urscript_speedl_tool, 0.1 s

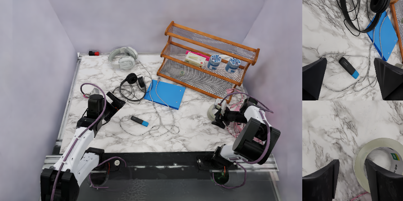R 359 898 397, -65 66 38, 45 -7 89, 47. L -176 834 434, 22 60 77, 68 -66 32, 89. Camera 956, 0 87 49, 100 -1 0

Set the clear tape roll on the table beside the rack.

speedl(in_tool([0.002, 0.023, -0.003, 0.01, -0.02, -0.04]), a=5) # right
rq_move(118) # right
speedl(in_tool([0.000, 0.000, 0.000, 0.00, 0.00, 0.00]), a=5) # left
rq_move(0) # left
